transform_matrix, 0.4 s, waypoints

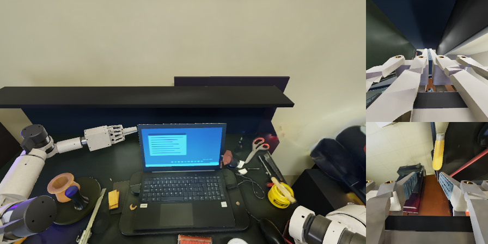R 213 -357 90, -20 -45 -87, 97 -24 -9, 44. L 710 209 214, 46 -89 -9, 4 -8 100, 0. Base. Camera 168 -1 676, 79 -2 -61, -2 -100 0
right matrix: 0.166 0.966 -0.197 0.213 0.859 -0.240 -0.453 -0.357 -0.485 -0.094 -0.869 0.090; gripper: 0.044
left matrix: 0.889 0.041 0.456 0.710 0.458 -0.077 -0.886 0.209 -0.001 0.996 -0.087 0.214; gripper: 0.000
base: 0.000 0.000 0.000

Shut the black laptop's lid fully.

right matrix: 0.167 0.966 -0.198 0.213 0.858 -0.241 -0.453 -0.357 -0.485 -0.095 -0.869 0.090
left matrix: 0.890 0.041 0.455 0.710 0.457 -0.078 -0.886 0.187 0.000 0.996 -0.088 0.214
